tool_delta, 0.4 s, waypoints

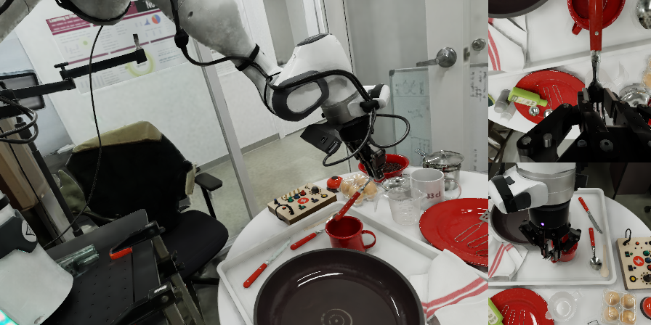R 225 346 629, 26 96 5, -19 0 98, 24. Camera 551, -10 35 93, 96 27 0

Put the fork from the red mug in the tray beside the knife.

R653528538513536482476
